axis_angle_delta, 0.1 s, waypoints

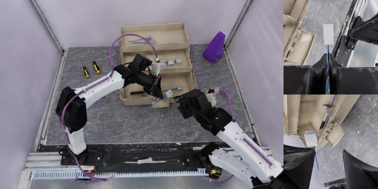R 226 -163 198, 74 15 -66, -55 -43 -71, 53. L 262 -84 195, -4 -82 -58, -67 -40 62, 1. Camera -166 -18 943, 50 3 -86, 2 -100 -2

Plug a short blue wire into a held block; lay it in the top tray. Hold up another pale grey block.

right position: -0.1 -2.8 -1.2; rotation: -0.69 0.15 0.71 16.7; gripper: 5.3
left position: 3.5 1.7 0.1; rotation: 0.19 -0.94 -0.30 14.6; gripper: 0.0
